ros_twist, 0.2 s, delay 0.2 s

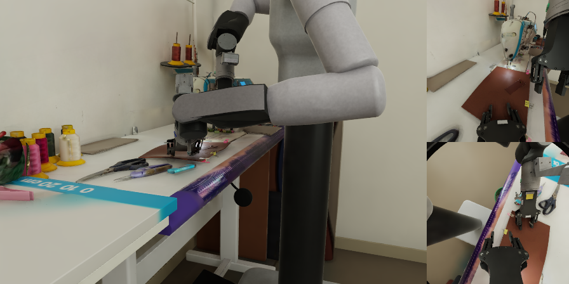R 220 63 90, -15 48 -87, 92 39 6, 42. L 312 134 17, 44 -75 -49, -86 -50 -1, 44. Camera -122 987 224, 37 -91 -19, -93 -37 0

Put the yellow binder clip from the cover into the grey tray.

right_twist: {linear: {x: -0.012, y: 0.058, z: -0.011}, angular: {x: 0.07, y: -0.07, z: 0.51}}
right_gripper: {position: 0.042}
left_twist: {linear: {x: 0.001, y: -0.003, z: 0.000}, angular: {x: 0.00, y: 0.00, z: 0.00}}
left_gripper: {position: 0.044}
